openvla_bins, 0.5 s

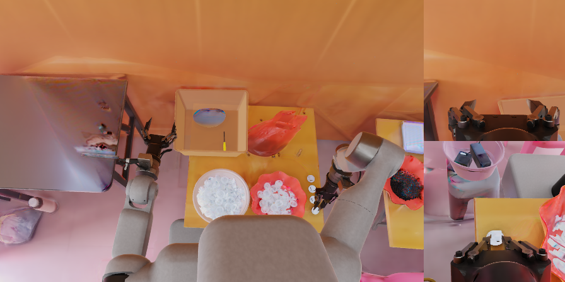R 450 291 1283, -18 76 63, -98 -14 -10, 19. L -186 -80 1141, 14 -82 56, 99 13 -5, 88. Camera 1328, 0 -34 -94

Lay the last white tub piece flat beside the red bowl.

132 98 79 128 128 126 99 128 128 128 128 128 128 255
